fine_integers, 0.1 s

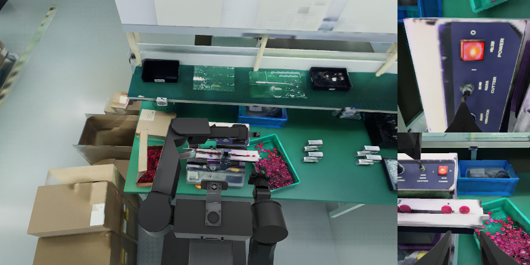R 332 -237 311, 96 2 -29, 2 -100 -1, 29. L 505 -132 335, 46 3 -89, -89 -1 -46, 0. Camera -180 45 1502, 51 2 -86, 6 -100 1
33212,-23736,31127,-25040,-131,-18631,2898,50499,-13168,33469,-19649,19221,-4517,0

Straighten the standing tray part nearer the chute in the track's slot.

33215,-23719,31104,-25044,-130,-18624,2944,50090,-12981,34077,-19562,19446,-4655,0
